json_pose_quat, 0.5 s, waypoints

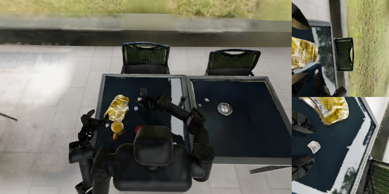R 576 83 38, 58 41 -71, 57 -82 -1, 58. L 370 333 229, 92 -26 -30, -27 -96 2, 94. Camera -115 26 1223, 52 1 -86, 1 -100 0
{"right": {"position": [0.576, 0.083, 0.038], "rotation": [0.118, -0.882, -0.275, -0.365], "gripper": 0.058}, "left": {"position": [0.370, 0.333, 0.229], "rotation": [0.086, 0.799, -0.104, 0.586], "gripper": 0.094}}

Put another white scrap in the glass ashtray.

{"right": {"position": [0.594, 0.090, 0.008], "rotation": [0.114, -0.884, -0.269, -0.365], "gripper": 0.031}}
